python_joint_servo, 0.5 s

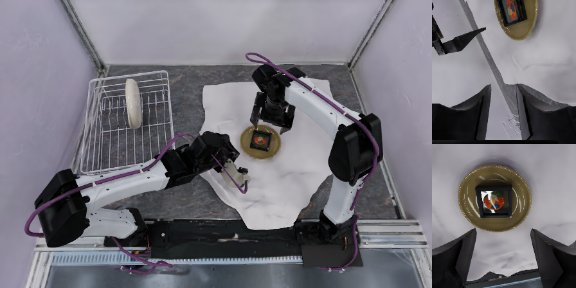R joints 29 108 95 -67 12 45, 331 -135 126, 25 -11 -96, -30 -95 3, 80. L joints -57 72 44 -7 -8 83, 251 20 162, 54 -61 -58, -42 41 -81, 33. Camera -160 47 890, 49 0 -87, -1 -100 -1
right.servo_j([0.498, 1.884, 1.660, -1.173, 0.214, 0.783])
right.gripper.move(0.080)
left.servo_j([-0.989, 1.260, 0.763, -0.121, -0.137, 1.447])
left.gripper.move(0.033)

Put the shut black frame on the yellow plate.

right.servo_j([0.497, 1.870, 1.657, -1.165, 0.215, 0.781])
left.gripper.move(0.034)
